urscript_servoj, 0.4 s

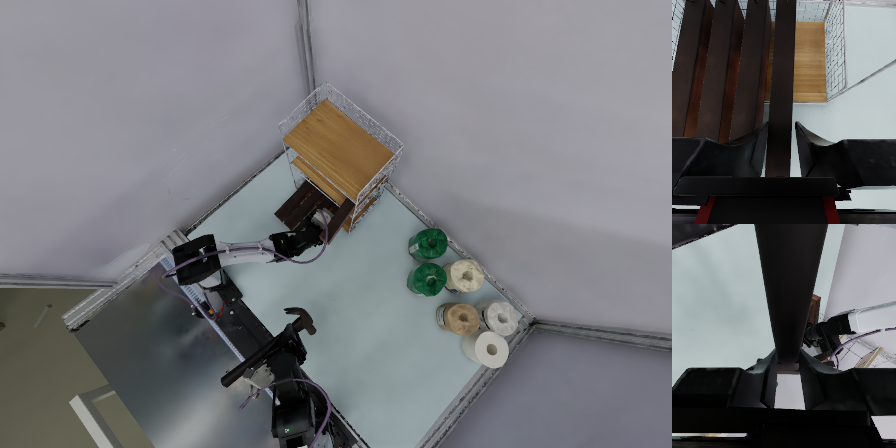R joints 64 67 68 -50 -13 -104, 135 -7 240, 8 66 -74, 9 74 67, 29. L joints -21 100 50 12 -27 -18, 428 215 65, 83 17 -53, 19 -98 -1, 39. Camera 295 -15 1124, 16 19 -97, 77 -64 0
servoj([1.1232, 1.1699, 1.1844, -0.8792, -0.2271, -1.8121]) # right
rq_move(168) # right
servoj([-0.3736, 1.7411, 0.8768, 0.2163, -0.4732, -0.3061]) # left
rq_move(139) # left

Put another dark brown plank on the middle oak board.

rq_move(255) # right
servoj([-0.4046, 1.7906, 0.8254, 0.2855, -0.5112, -0.3540]) # left
rq_move(141) # left
